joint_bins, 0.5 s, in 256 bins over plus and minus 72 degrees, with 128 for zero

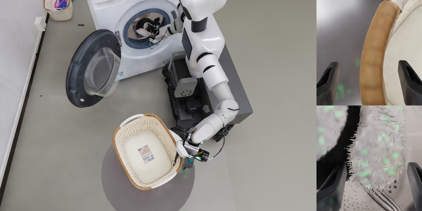R joints 14 -31 -4 28 -64 16 49, 121 -465 397, 16 -91 -39, 80 -12 59, 41. L joints 33 80 35 15 -94 32 41, 217 536 611, 46 50 -73, 83 -54 15, 41. Camera 360 616 1438, -13 -40 -91, -97 23 4

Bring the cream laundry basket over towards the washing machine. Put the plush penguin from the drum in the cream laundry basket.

125 127 128 133 128 126 126 204 127 128 126 128 127 128 127 202
